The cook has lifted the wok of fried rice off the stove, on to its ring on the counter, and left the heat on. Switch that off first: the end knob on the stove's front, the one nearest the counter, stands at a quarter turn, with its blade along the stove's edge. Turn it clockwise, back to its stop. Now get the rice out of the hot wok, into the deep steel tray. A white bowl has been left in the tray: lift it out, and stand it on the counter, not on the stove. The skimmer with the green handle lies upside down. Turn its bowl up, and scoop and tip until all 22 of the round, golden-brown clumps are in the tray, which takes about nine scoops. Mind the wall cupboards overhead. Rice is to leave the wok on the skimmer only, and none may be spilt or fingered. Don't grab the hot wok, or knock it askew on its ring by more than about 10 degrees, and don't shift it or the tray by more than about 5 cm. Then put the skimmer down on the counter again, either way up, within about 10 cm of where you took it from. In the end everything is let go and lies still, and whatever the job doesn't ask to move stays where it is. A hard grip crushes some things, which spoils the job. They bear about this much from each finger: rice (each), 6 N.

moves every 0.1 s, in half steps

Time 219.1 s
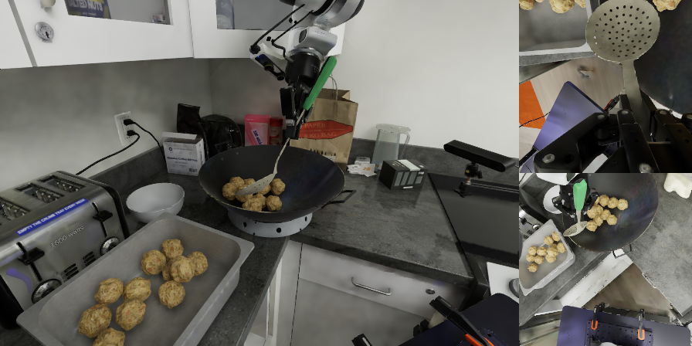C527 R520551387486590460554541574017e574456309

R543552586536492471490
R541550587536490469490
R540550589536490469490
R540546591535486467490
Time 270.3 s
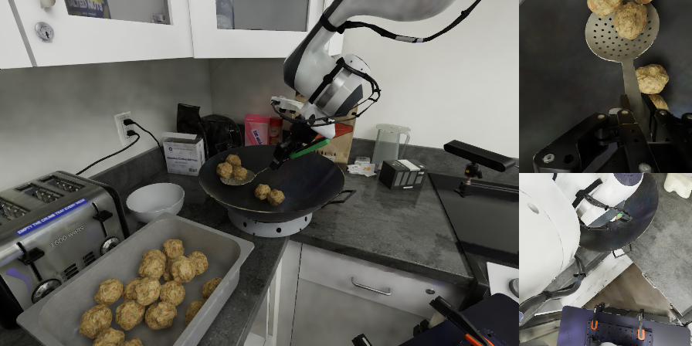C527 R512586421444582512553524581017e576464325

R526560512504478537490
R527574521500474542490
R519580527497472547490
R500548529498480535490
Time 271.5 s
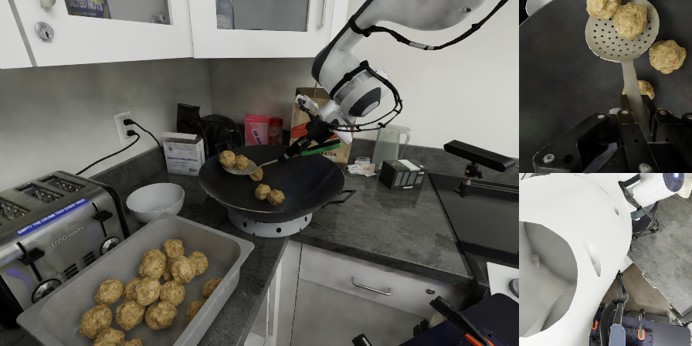C527 R517584428429570508536525590017e584468331

R509464476495490490490
R506494473489494495490
R505512470488494497490
R504518474487494496490
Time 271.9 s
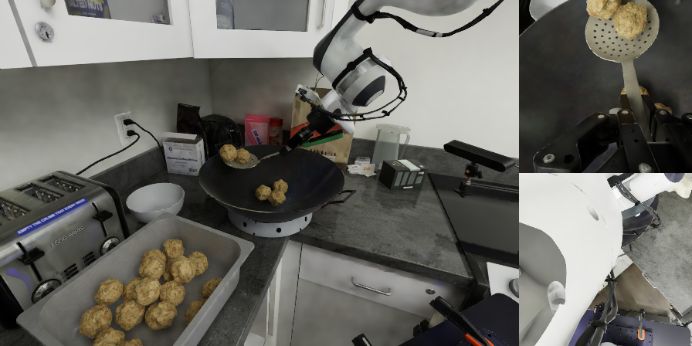C527 R518578428431572508535523591017e583464326

R500516477488494497490
R498510485490496497490
R496504493494498498490
R496502499
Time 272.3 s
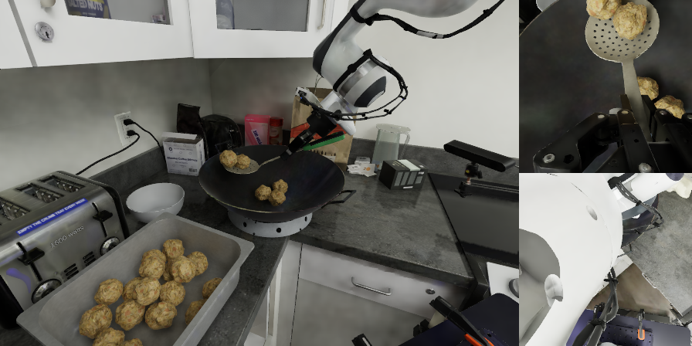C527 R518580425432574504533526591017e583465326

hold
R498498506
R500498506
R500498506
R498498506
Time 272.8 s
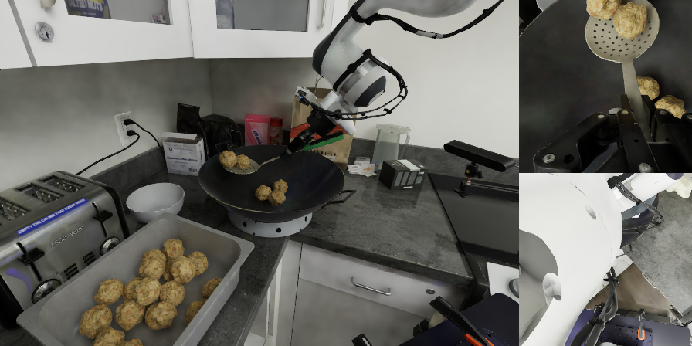C527 R518579425432574503533526590017e583465327

R499500504
hold
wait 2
R496484486496494505490
R491466472491488510490
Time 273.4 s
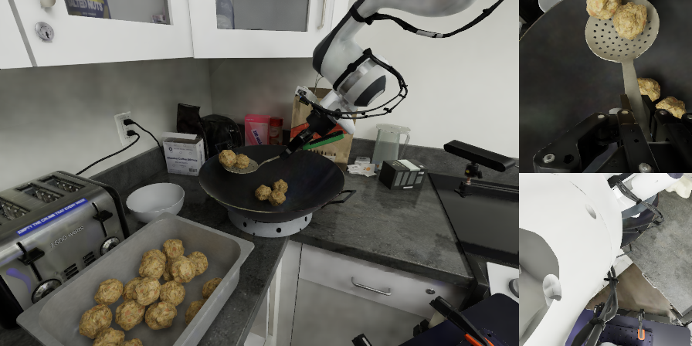C527 R517579424431573502532528591017e583464326

R480446440490476512490
R476428413491466510490
R474434398496464507490
R471444393499464504490
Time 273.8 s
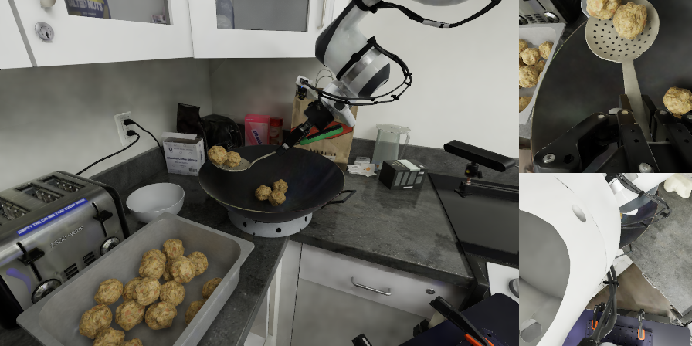C527 R513571414429569486516535592017e583463324

R472458391504466501490
R473476388504468501490
R474486384504468499490
R475492386504470499490
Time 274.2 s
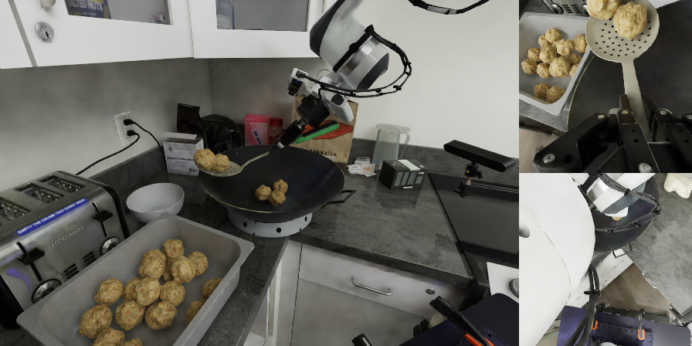C527 R508567400431568474500536593017e582460319

R477496387504470499490
R477498387506472500490
R479498389506472500490
R479500387506472500490
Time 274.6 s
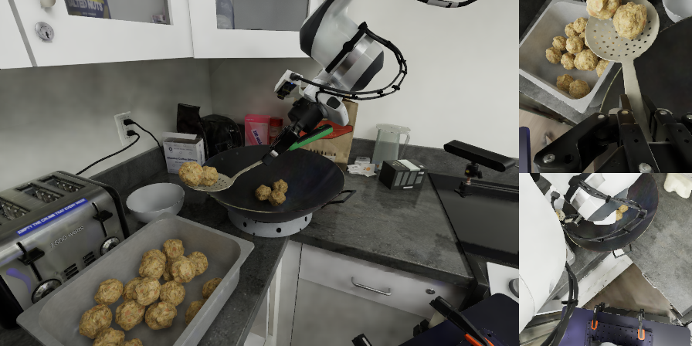C527 R503567386435568465487536592017e580457314

R481502388506472500490
R483502389506474500490
R483504389506476500490
R485506389506476500490
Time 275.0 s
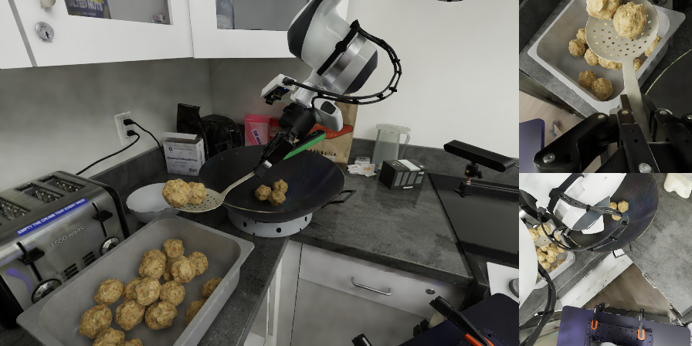C527 R499568374440568458477536590017e578456310

R485506389506476500490
R487506390506476500490
R487508390506478500490
R488508392506480500490
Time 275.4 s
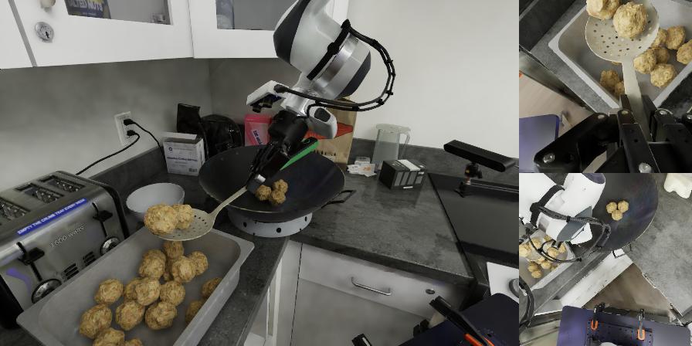C527 R494569358446568450465536587017e576454304

R491510391508480500490
R488512392508482500490
R489514395510482501490
R485516397507484498490
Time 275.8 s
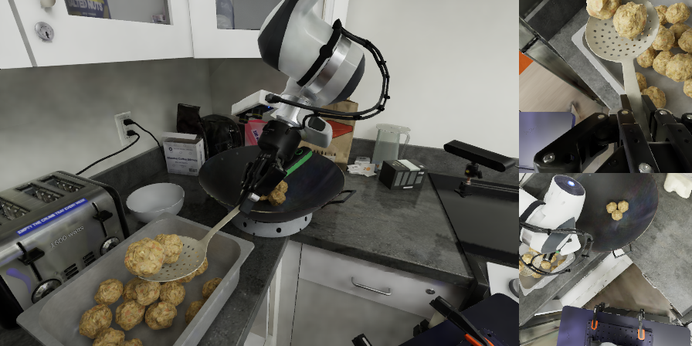C527 R492571343454569445456537582017e575453299

R484518399506484495490
R484518414504488493490
R484520426500490487490
R485522439495494482490
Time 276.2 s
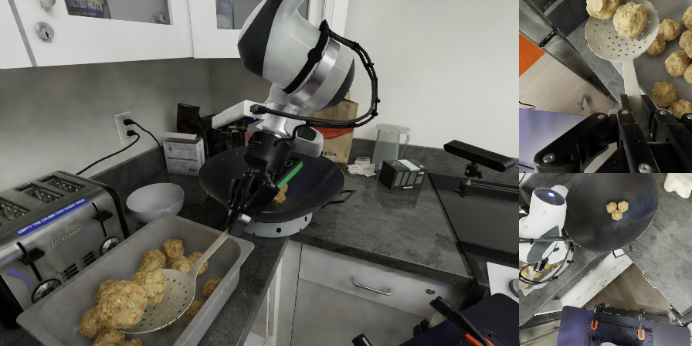C527 R489573329462570440451540577017e573452296

R488526450490496476490
R486528454483498474490
R486528464476504474490
R483526472472510475490
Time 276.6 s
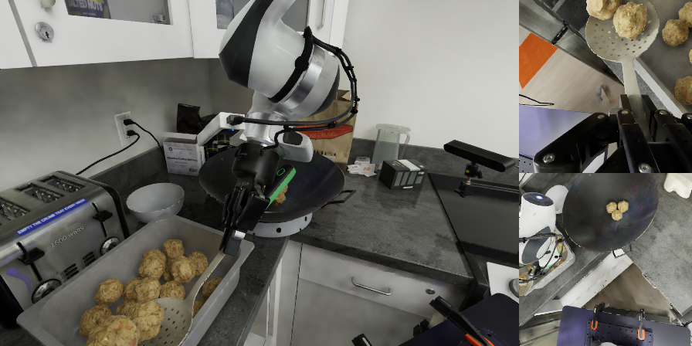C527 R488576322472570434457552574017e571453299

R485522479469516476490
R489520482469520478490
R491516483469522478490
R492514483469524478490
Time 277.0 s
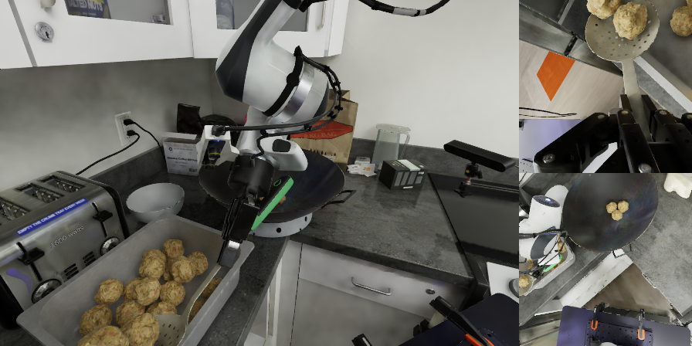C527 R487580320473564428472567569017e570456307

R492508485471526479490
R490502485471528479490
R484494483471530479490
R480486482471530479490
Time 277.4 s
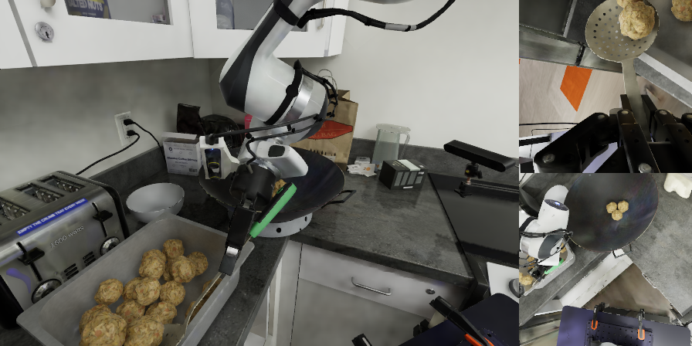C527 R487581318472559424488577563017e569458311

R478482483473532477490
R478478483473532477490
R478478483476532476490
R478478483476532476490
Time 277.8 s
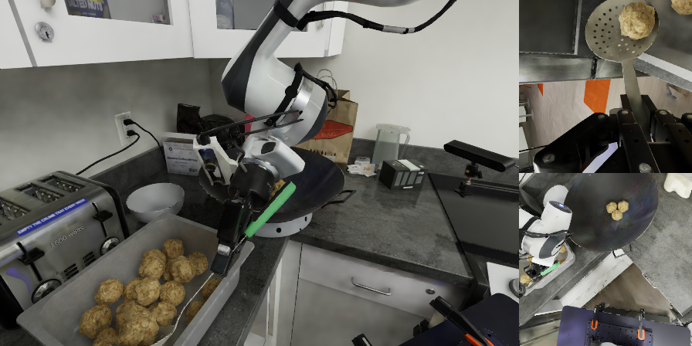C527 R485579316468552421510585552017e569458312

R478476481474530476490
R478474481474530476490
R479470479474530476490
R477466481474528474490
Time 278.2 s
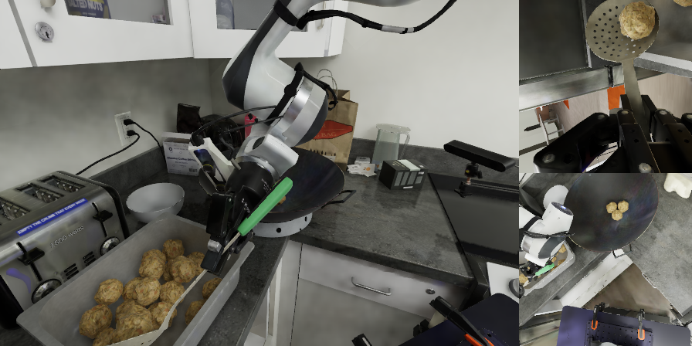C527 R482575314464547419528588539017e569458312

R477454481474526474490
R474444482474526474490
R473428486474524476490
R474416488472522475490
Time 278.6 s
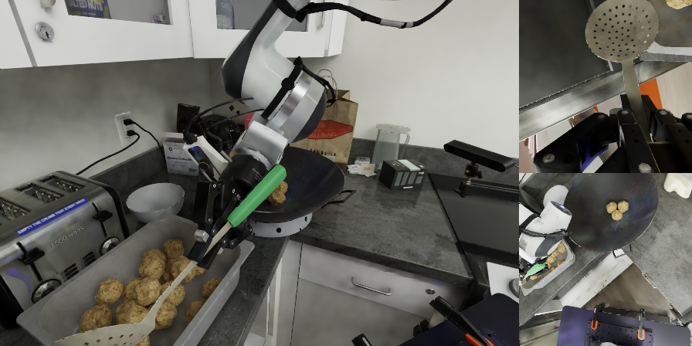C527 R479568312462540417544587522017e569457310

R481436492482516482490
R489460495490512491490
R493480496497508497490
R495492494498506499490
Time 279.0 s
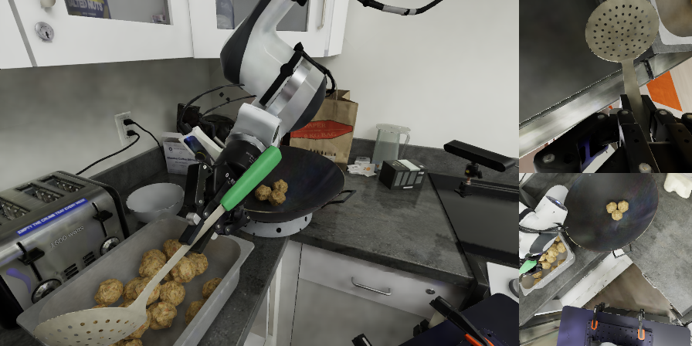C527 R478562311461538416550585515017e570456308

R497496495500506500490
R497496495499506502490
R497496495
R502500494
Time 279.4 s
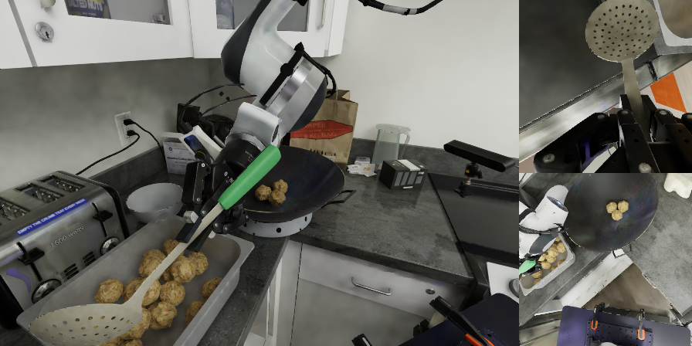C527 R477561311460537416550585513017e570456308

R504502495
R504502495
hold
hold
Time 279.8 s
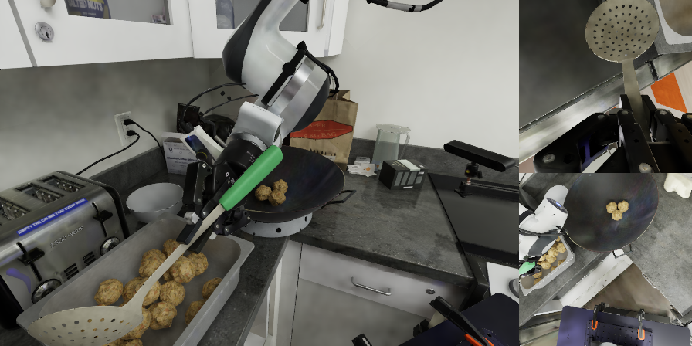C527 R477561310459537417551585513017e570456306

R499504502
R499504504
R499504504
R497504503
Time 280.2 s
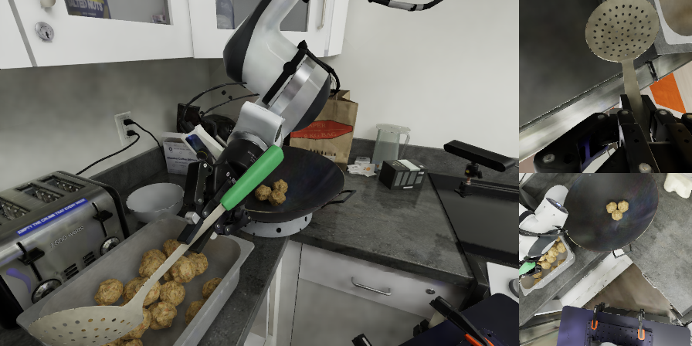C527 R478561310459537417550586513017e570456306

R498504501
R498504501
R498504501
R498504501
R498504501
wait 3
R502500530504502501490
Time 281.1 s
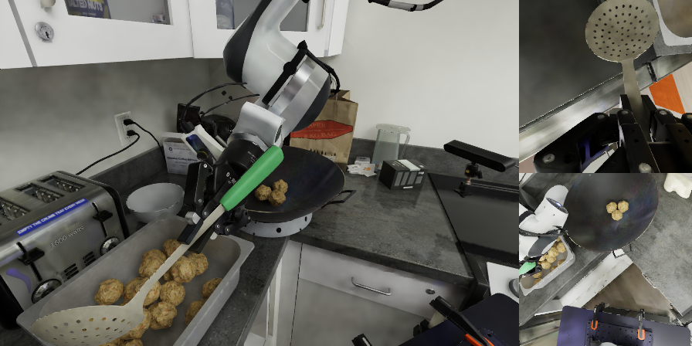C527 R478561311459538417550585514017e570456306

R505500560507502504490
R510496586511504505490
R515492605513504506490
R519492612513502506490
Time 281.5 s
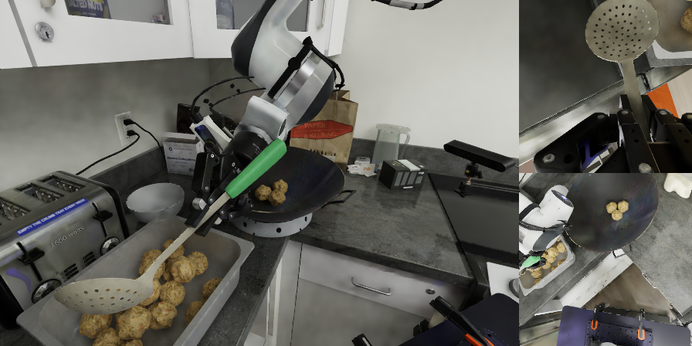C527 R478561321454541421548586516017e571456307

R520494610513500504490
R525490607514500502490
R528488604514500502490
R530484603515500500490
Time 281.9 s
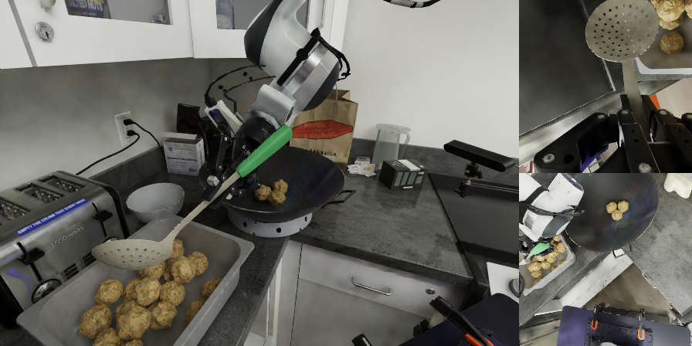C527 R480560334451545425547586521017e572457310

R534480602515500498490
R537478601515500498490
R539478599513500498490
R539478599513500498490
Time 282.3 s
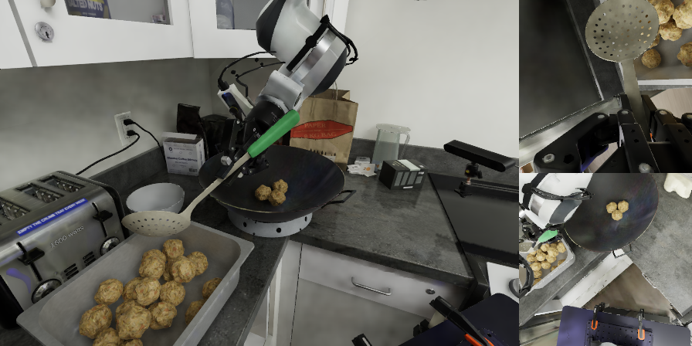C527 R484557350448552432548583528017e574457312

R542478598514500496490
R542478598514500496490
R542478598514500496490
R541478600514500496490
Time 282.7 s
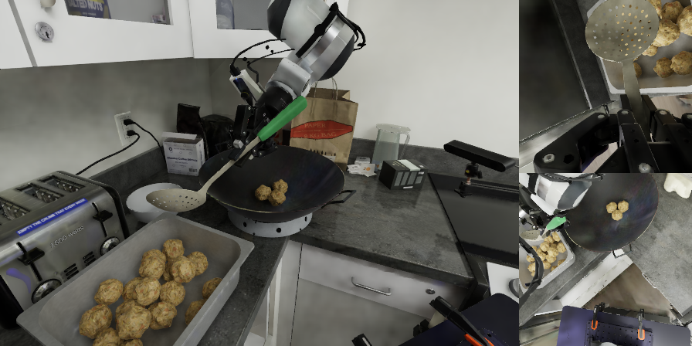C527 R489554364446558439549580534017e576458313

R541480600512500495490
R546484599514500494490
R550490600515498492490
R549494596515498490490
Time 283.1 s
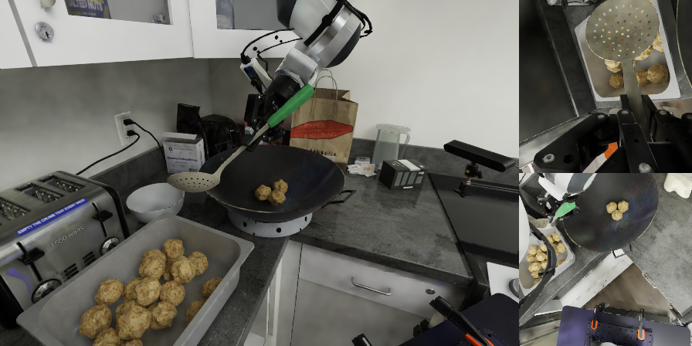C527 R493552376446563445551577539017e577458315

R556502592519494485490
R561512589523492480490
R568522587529490473490
R571528586532488470490
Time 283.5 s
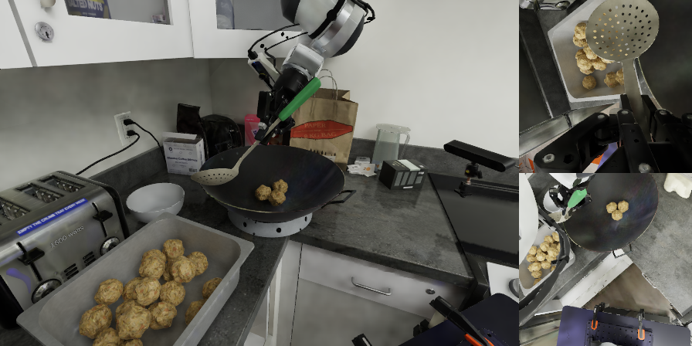C527 R502554389454575452556566550017e577460318

R574530582533488466490
R575532578533488466490
R579530571530488463490
R585528567528488462490
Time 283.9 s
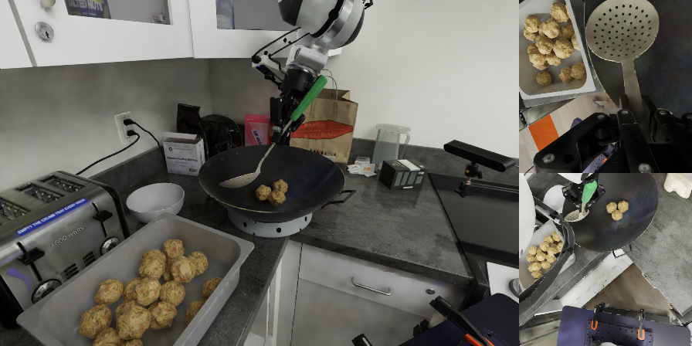C527 R513558398469588463561548563017e577460318

R591526560524488461490
R594524557522488461490
R597522554521488458490
R597522552521488458490
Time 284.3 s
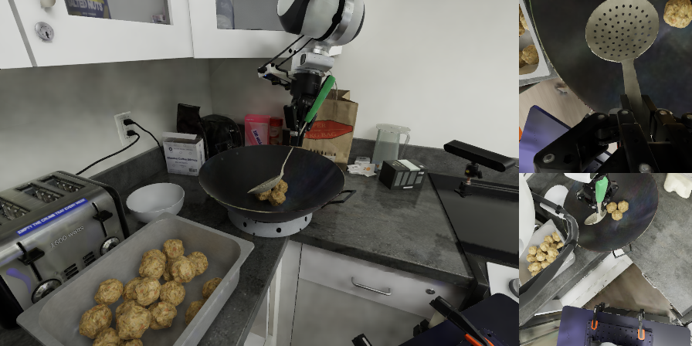C527 R526562405489595471562529573017e576460318

R598528550521488458490
R596534549520490460490
R584536541519492464490
R568542531514494473490e484504504
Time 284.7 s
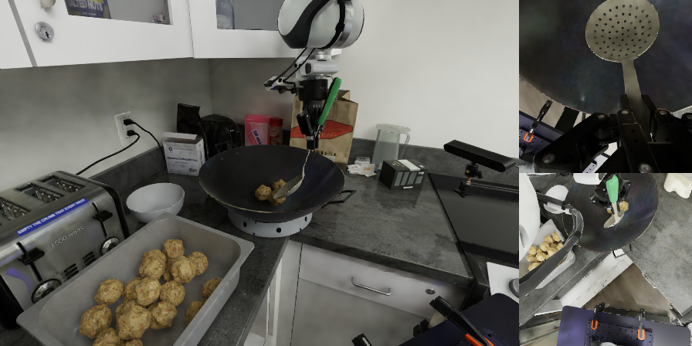C527 R538567410506598480561512578017e575460319

R552546522511496478490e484506506
R537552515509498484490
R528556512506498487490
R518550516509500497490
